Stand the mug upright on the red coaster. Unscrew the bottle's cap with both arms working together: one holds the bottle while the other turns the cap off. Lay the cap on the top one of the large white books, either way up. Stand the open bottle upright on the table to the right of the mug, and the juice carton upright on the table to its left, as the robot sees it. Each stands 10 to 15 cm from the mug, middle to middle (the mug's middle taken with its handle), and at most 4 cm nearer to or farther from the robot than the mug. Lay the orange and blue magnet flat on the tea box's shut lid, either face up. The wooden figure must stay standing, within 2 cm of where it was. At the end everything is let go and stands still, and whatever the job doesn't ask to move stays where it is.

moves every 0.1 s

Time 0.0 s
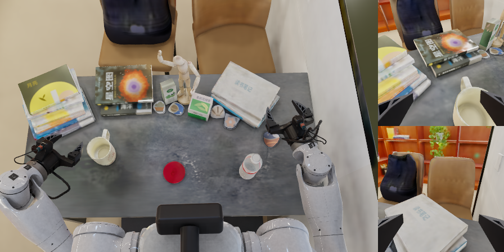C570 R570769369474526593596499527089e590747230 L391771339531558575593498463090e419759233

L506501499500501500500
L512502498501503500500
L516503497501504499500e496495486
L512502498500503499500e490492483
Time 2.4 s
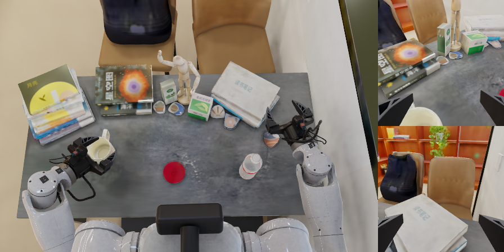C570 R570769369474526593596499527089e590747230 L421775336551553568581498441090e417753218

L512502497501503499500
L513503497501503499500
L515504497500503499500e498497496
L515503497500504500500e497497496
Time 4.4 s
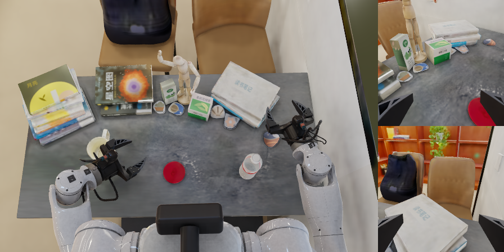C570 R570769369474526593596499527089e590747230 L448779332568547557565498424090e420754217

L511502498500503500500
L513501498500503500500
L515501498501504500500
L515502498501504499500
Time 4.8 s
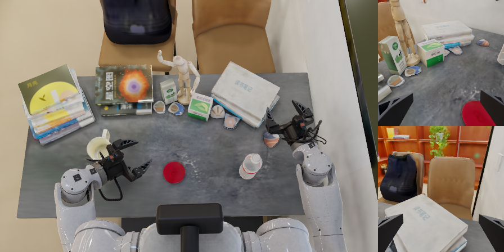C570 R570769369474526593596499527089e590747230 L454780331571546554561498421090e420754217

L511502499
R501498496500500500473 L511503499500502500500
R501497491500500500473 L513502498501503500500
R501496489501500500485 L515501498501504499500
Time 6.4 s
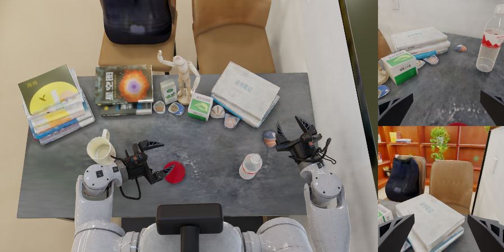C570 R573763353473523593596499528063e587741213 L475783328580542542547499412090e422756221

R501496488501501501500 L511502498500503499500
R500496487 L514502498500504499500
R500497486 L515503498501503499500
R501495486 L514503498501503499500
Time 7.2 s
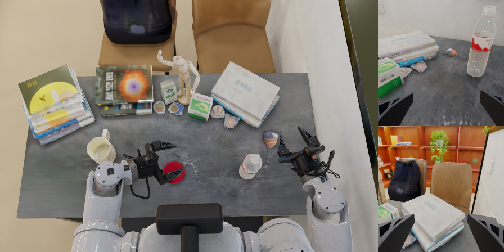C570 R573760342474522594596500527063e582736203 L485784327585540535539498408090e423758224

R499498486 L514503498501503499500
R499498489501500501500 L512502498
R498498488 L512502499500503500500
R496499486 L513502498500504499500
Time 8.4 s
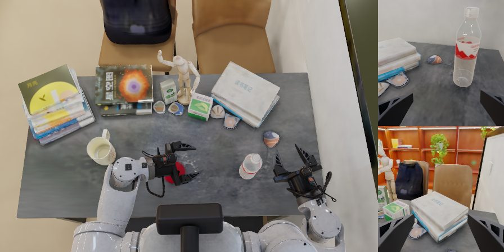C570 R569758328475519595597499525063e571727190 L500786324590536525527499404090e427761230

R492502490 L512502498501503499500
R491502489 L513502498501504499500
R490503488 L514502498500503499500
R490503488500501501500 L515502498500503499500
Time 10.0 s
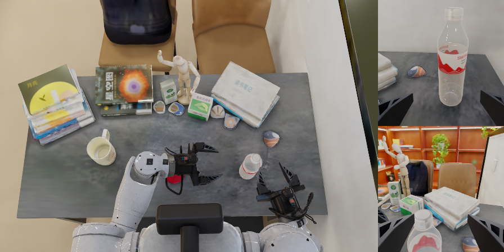C570 R556762314477519595597500524063e557715181 L519789322594532511512499401090e433764239

R495502496499501500500 L507501499
R496502497 L507501499500502500500
R496501497 L506501499
R497501497 L504501500
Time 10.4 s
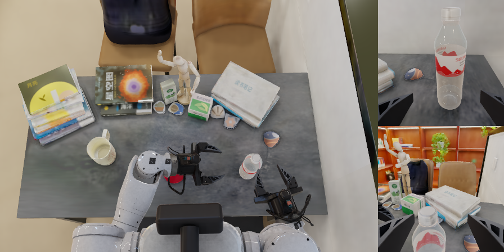C570 R554763312477520595597500523063e556714181 L521789322594532509510500400090e434764240

R497501497 L505501499
R496501497 L505501499500501500500
R496501497 L505501499
R496501497 L505501500500502499500
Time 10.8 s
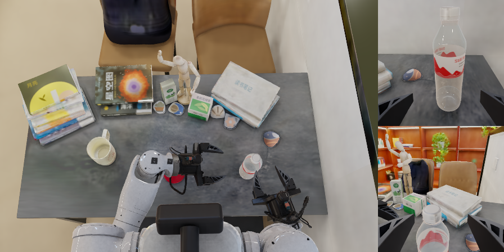C570 R552763311477520595597500523063e554713180 L523790321594532508509500400090e434764241

R497501497 L506501499
R497501497500501500500 L505500499
R496501497 L506500499
R496501497 L506501500500501500500
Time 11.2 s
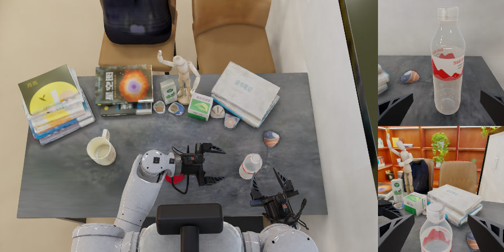C570 R551764310478520596597500523063e553712180 L525790321595531507507500400090e435764242

R497501498 L504501500e498500505
hold
hold
hold
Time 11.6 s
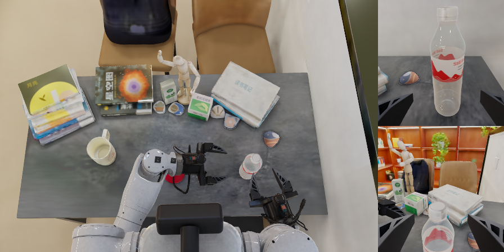C570 R550764310478520596597500523063e553711180 L526790321595531506507500400090e435764243

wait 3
L506502499
L511504499
L514505499
L513504500
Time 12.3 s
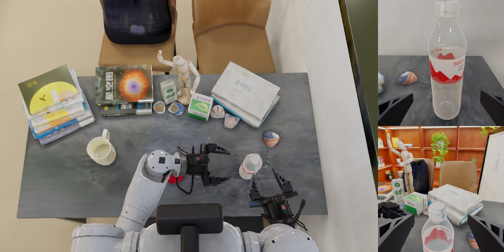C570 R550764310478520596597500522063e552711180 L530792321595531506507499400090e437764243

R500500501500501500490 L514504499
R499500502500502500490 L514504500
R498501502500502500494 L515504499
R499501503500502500500 L515504500
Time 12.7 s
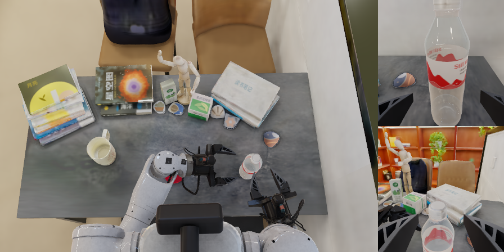C570 R550764310480520596598500520053e551712180 L535794321595531506507499400090e440765245

R499500503500502500500 L515504500
R498500504500502500500 L515504500
R498500504500502500500 L515504500
R499500503 L512503499
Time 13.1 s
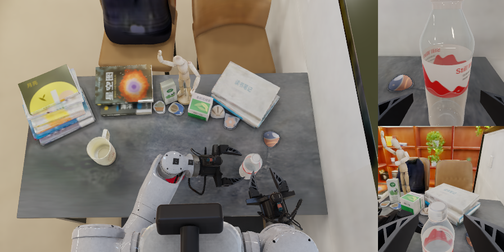C570 R550765311483520596598500518053e550713180 L540796321595531506507499400090e443765246

R498501504500504501500 L512502500
R497502506499506500500 L514503501
R496501507499506500500 L515503501
R496501508500505501500 L515503500
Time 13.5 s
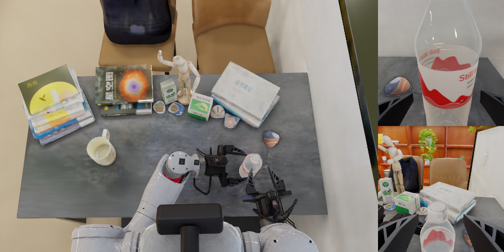C570 R548766313490522597599500511053e545714180 L545798321595531506507499400090e446765247

R496501507500505501500 L514503500
R497501505500503500500 L510501500
R497501507500503500500 L509501501
R498502509500504500500 L509502501
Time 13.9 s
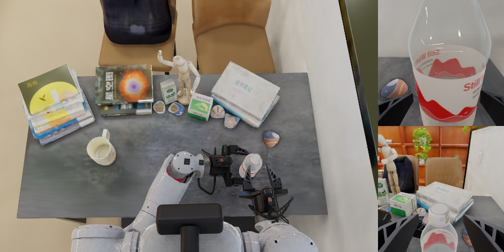C570 R547766315495522597600499505053e542717181 L549799322595531506507499400090e448765249

R498502509500504501500 L510502500
R498502508499503501500 L509501500
R498501506 L507500500
R499500506 L503499500501501500460
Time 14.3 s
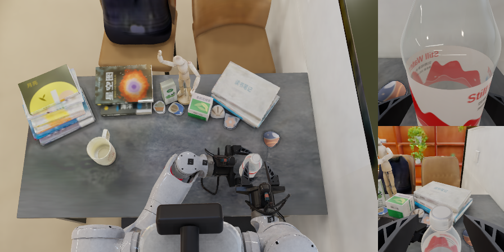C570 R546767318498523597600500502053e540720182 L552800322595531506507499400083e450764250

R500501507 L501499500501501500460
R500501507 L501500500500500500460
R500501506 L501500500500500500460
R500502505 L501500500500500500460
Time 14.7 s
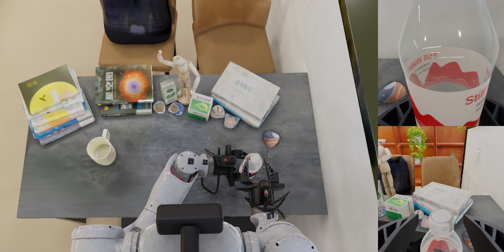C570 R546768320498523597600501502053e540723184 L552799322595531506506500400055e450764250

R500502505 L500500500500500500460
R500501505 L500500500500500500460
R500501504 L500500500500500500460
R500501504
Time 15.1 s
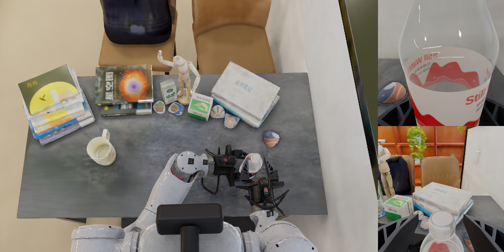C570 R546768322498523597600501502053e540726185 L552799322595531506506500400055e450764250

R500501505
R500501506
R500501505
R500501505
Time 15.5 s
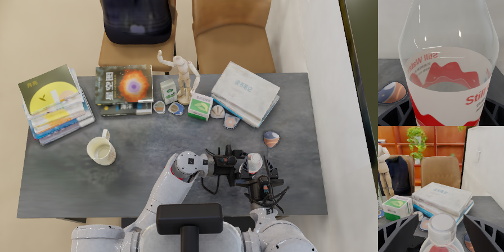C570 R546768324498523597600501502053e540728186 L552799322595531506506500400055e450764250

R500501505
R500501504
R500501502500500499460
R500501501500500499460
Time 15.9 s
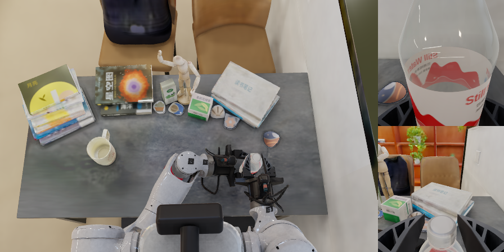C570 R546769325499523597600500501035e540729186 L552799322595531506506500400055e450764250

R500500501500500500462
R499500501500500500470
R499500501500500500470
R500500501500500500471
R500500500
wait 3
R499499500500492500490 L501499499500503500490
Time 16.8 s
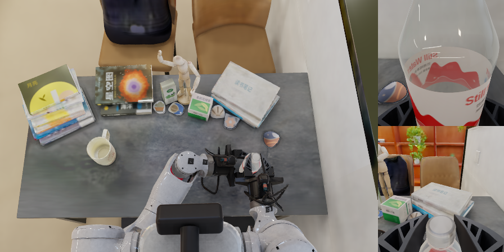C570 R546769325497523597600500503031e542730187 L552799322595531505506500400055e450764251

R498498500500483500490 L501498498500507500490
R498496500501479499490 L500497499500508500490
R498496500501479499490 L500496499501508500490
R499495500501480499490 L501495500501508499490
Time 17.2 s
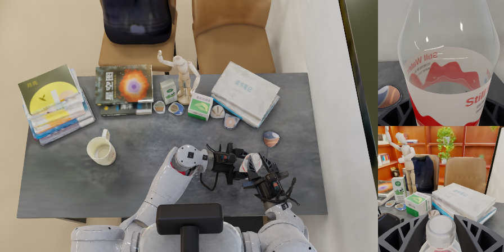C570 R545768324470523593595501531031e557731189 L552799321595531495495500400055e450764256

R499495501500480498490 L501495500500508499490
R500495501500480498490 L501495500500508500490
R500495501501480499490 L501495501501508500490
R500495500501480499490 L501495501501508500490
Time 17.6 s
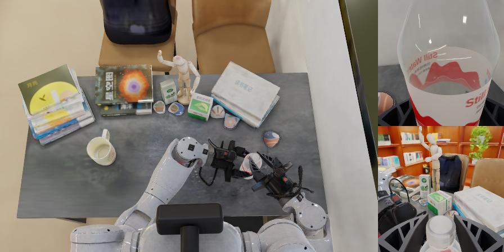C570 R544767324444523579582502557031e573733196 L552798320594531484483500401055e450763263

R501495500501480499490 L501495501500508500490
R501495501501480499490 L501494501500508499490
R501495501501480499490 L501495502500507499490
R501496501501481499490 L501495502500507500490
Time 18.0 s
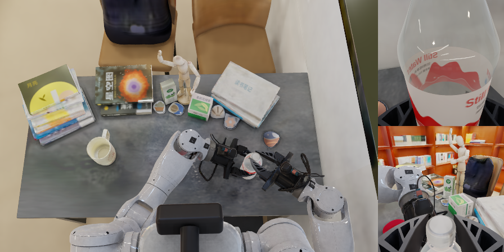C570 R543765323423523560562501579031e587735207 L551797319591531473472499404055e451761270

R501496501501481499490 L501494502501507500490e497492523
R501496501501489499490 L501493503501504499490e494494518
R501496501500497499490 L499498503
R501496500 L499499502
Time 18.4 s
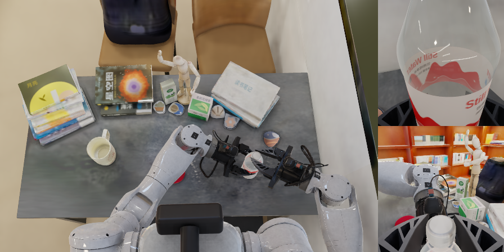C570 R544763323416523549550500586031e594734214 L552795319590531469467500406055e450759275

R501495500
R501497500
R501497500 Le492498507
R501496500 Le491498508
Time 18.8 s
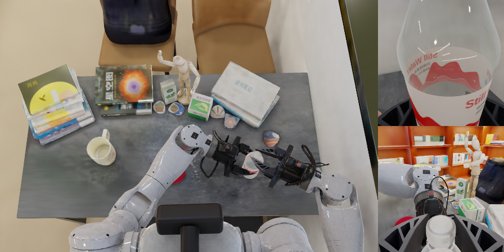C570 R544762323416523549550500586031e594734214 L552795320590530469467500406055e449759276

R500495500 L498502501
R501495500
R501497500
R501497500
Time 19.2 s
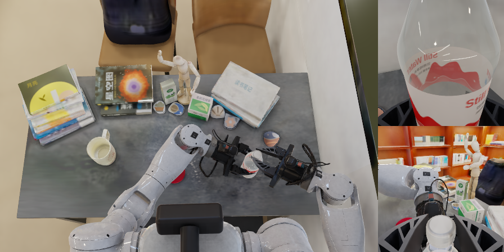C570 R544761324416523549551500586031e594734214 L552795320590531469467500406055e448758277

R500495500
R500495499 Le493498507
R500495499 Le492497507
R500497500 L498502500
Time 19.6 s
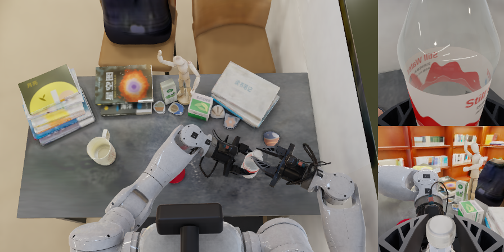C570 R544759324416523549551500586031e594733214 L552795320590531469467500406055e446758278

hold
hold
hold
hold
hold
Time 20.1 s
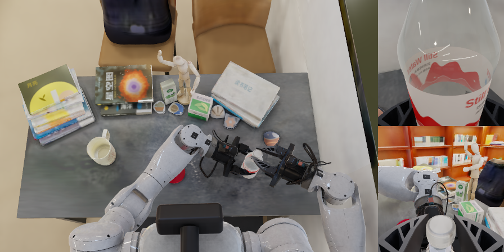C570 R544759324416523549551500586031e594733214 L552795320590531469467500406055e446758278

hold
hold
R501499506500502500490
R503499512500505500490
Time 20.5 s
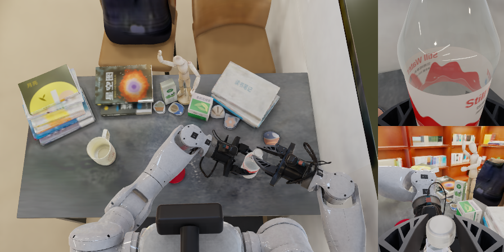C570 R544758325417523551553500585031e594734214 L552795320590531469467500406055e446758279

R502499514501505500490
R501499510501504501490
R501501510500504501490
R502502513500505500490
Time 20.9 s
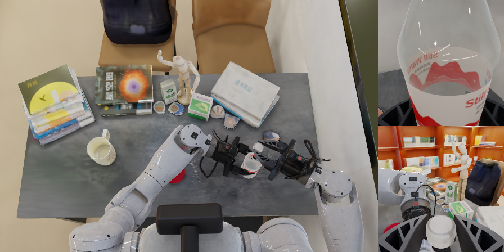C570 R545758330421523557558500581031e594735215 L552795320590531469467500406055e446758279

R502502515500505500490 Le496498505
R502502515500505500490 Le496498505
R502503514500506500490
R502503514500506500490
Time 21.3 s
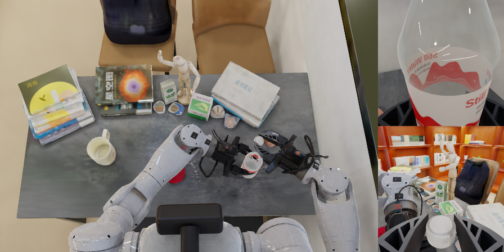C570 R546759336426523563565500576031e594737217 L552795320590531469467500406055e445757279

R501502510500504501490
R501504510500504501490 L499500500
R502507512499505500490 L497500501500499500490
R502508513499505500490 L495500502
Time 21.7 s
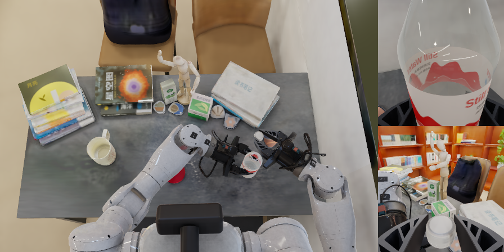C570 R547761341430524567569500572031e593739218 L551795320590531469467500405055e444758279

R502508513500505500490 L495500501500498500490
R502508512500505500490 L495500501
R501508512500505500490 L495500501499498500490
R501508512500505500490 L494500502
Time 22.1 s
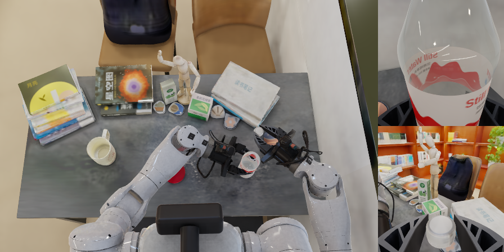C570 R547764346435524572574500567031e592742220 L549795320590531471469500405055e442758278

R501506509499503501490 L496500501500498499490
R501506510499503501490 L495500502500497499490
R502508512500505500490 L493500501
R502509512500505500490 L492500502499497500490
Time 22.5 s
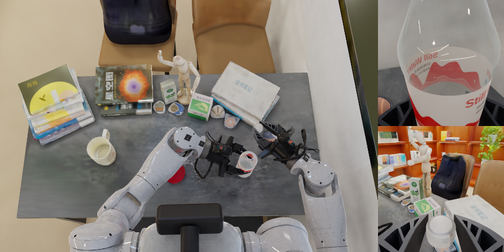C570 R548767350439525575578500563031e591744222 L547795321591531473472500404055e440759276

R501508512500505500490 L492500502500497500490
R502508513500505500490 L492500502500497500490
R501508512499505501490 L492501502499497500490
R502508513499505501490 L492501502499497500490
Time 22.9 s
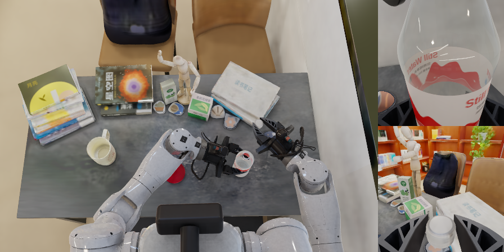C570 R549770355445525580583501556031e588747225 L544795321592531477476500403055e437760273

R500506509500503500490 L494500502
R501506509500504500490 L493499502500497500490
R501507511500505500490 L491499502500497499490
R501508512500505500490 L489501502500497499490
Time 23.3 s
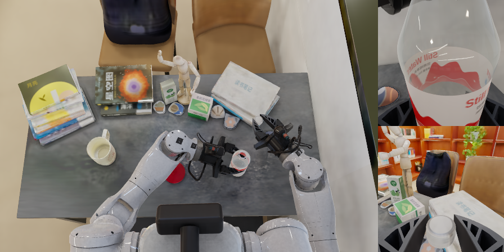C570 R550773360451526583586500551031e586749227 L541795322593531481480500402055e434760271

R501508513499505501490 L490501502500496500490
R501508513499505501490 L490500502500496500490
R501508513500505500490 L490501502499496500490
R501509512500505500490 L489501503499496500490
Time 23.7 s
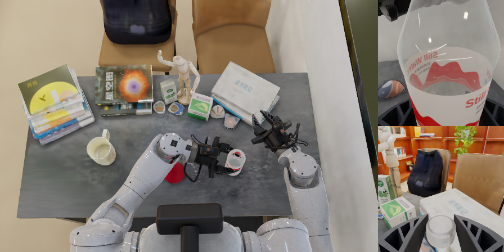C570 R551776365457526586590500544031e584752230 L537795323594531486485500401055e431761268

R500506509500503500490 L493500501
R500506509499503500490 L493500501500498500490
R501507511499504500490 L491499502500497499490
R501507512500505501490 L489500503499496499490
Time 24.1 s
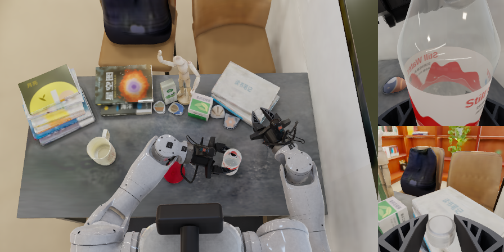C570 R552778368461527588592500540031e582754233 L534795324594531488488500401055e429761266

R501508513500505501490 L489501503499496500490
R500508513500505500490 L489500502500496500490
R501508513500505500490 L489500502500496500490
R500508512499505500490 L489500502499496500490
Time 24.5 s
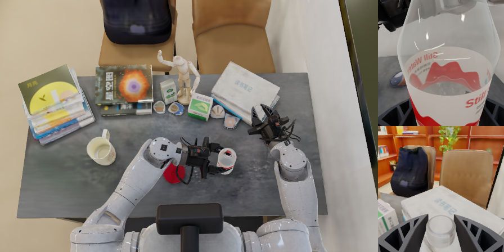C570 R553782374469528591595500532031e578757236 L529795325595531494494500400055e425761262

R500506509499503500490 L493500501499497500490
R499505509500503501490 L493500501500497499490
R501507512500505500490 L492500502500497499490
R500508513500505500490 L490501502500497500490
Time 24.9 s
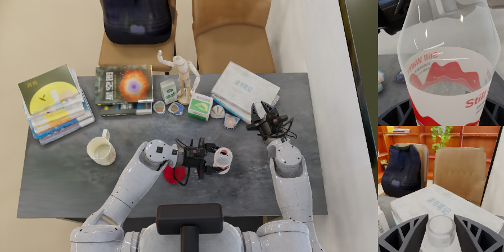C570 R554785378475528593597500526031e575759240 L526795325595531498498500400054e423761259

R500508513500504501490 L491500502500497500490
R500508513500504500490 L491500502499497500490
R500508513500505500490 L490501502499496500490
R499508513500505501490 L490500502500496499490
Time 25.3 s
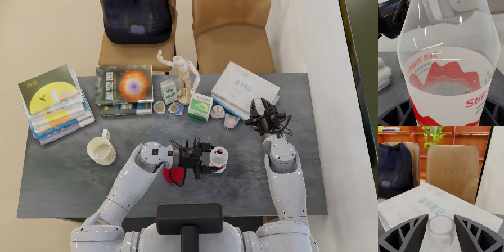C570 R555788383481529594598500519031e572761244 L522795326595531503503500400054e421761257

R499506509500503500490 L493501501
R499506508500502500490 L494501501500498500490
R500507509500503500490 L494501501
R499508510 L494501501499498500490
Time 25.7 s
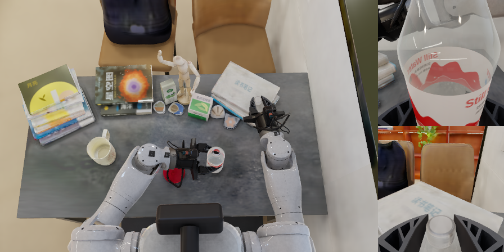C570 R555791387485529595599500515031e569762247 L520796327595531505505500400054e420761255

R498507509500502501490 L495501501
R499506508500502500490 L496501501500498499490
R498506507500502500490 L496501501
R498505506 L496501500
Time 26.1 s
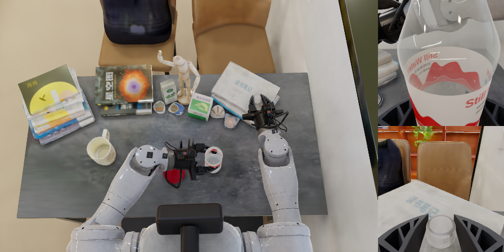C570 R555794389488529595599500512031e568763250 L518796327595531507507500400054e419760253

R498505505500501500490 L496500501500499500490
R499504505 L497501501
R498504505500501500490 L497500501
R498503505 L497501501499498500490
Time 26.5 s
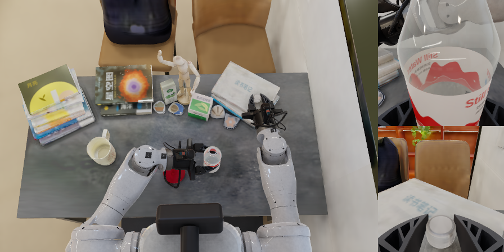C570 R556796391490530595599499511031e567763252 L517797328595531508508500400054e419760253

R497502504500501501490 L498501500
R498502503 L499501499
R497503503 L498502500
R498504503 L498502501
